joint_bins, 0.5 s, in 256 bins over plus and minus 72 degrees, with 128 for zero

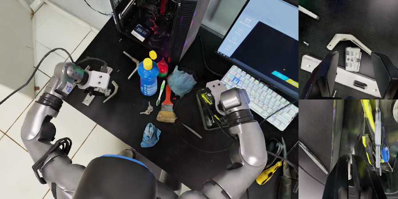R joints -77 -54 61 28 43 78 49, 293 -213 58, -5 17 -98, 48 -86 -17, 5. L joints -60 69 -46 20 -13 7 -76, 306 193 75, 5 -44 -90, -100 1 -5, 41. Camera 122 -30 753, 25 7 -97, 19 -98 -2

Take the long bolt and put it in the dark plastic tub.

132 131 126 132 128 124 125 0 127 123 125 140 135 118 129 133
